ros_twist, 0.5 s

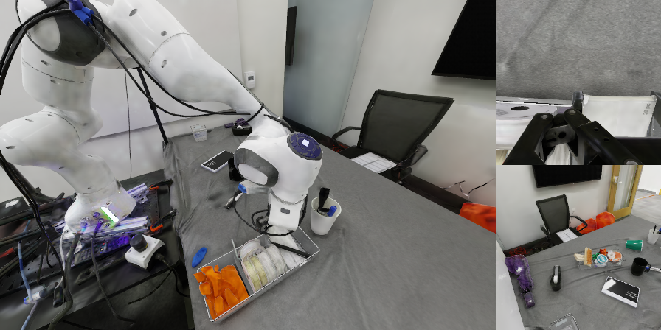R 493 -356 65, -3 25 -97, 100 8 -1, 65. Camera 292 -648 553, 33 75 -57, 90 -44 -6

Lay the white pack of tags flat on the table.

twist: {linear: {x: -0.005, y: 0.056, z: 0.063}, angular: {x: 0.41, y: 0.03, z: -0.01}}
gripper: {position: 0.024}
